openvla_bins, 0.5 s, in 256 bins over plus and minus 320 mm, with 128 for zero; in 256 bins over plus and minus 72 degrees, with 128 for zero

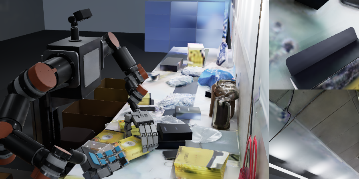R -52 269 1360, 87 -49 -3, 3 12 -99, 140, tips -102 -35 149, -164 -201 127, -133 -216 126, -105 -236 123. L 14 292 1886, 0 95 31, 73 22 -65, 112, tips -102 40 146, -146 188 136, -108 191 140, -68 188 140. Camera 908, 0 -95 -30

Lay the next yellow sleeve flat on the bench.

128 128 128 128 128 128 254 128 128 128 128 128 128 128 128 128 128 128 128 129 138 130 130 128 128 192 128 128 128 128 128 128 128 128 128 128 128 128
